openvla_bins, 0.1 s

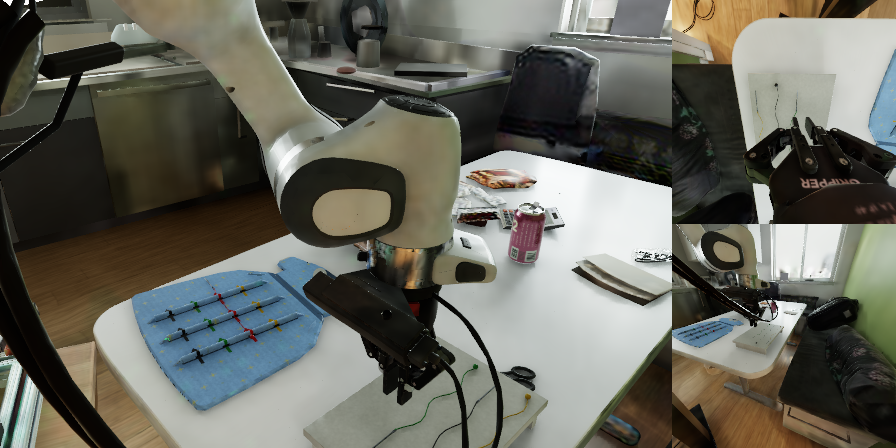R 75 199 625, 0 90 44, -67 -33 66, 20. Camera 572, 0 -90 -44

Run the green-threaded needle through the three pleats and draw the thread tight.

128 134 131 127 127 128 57
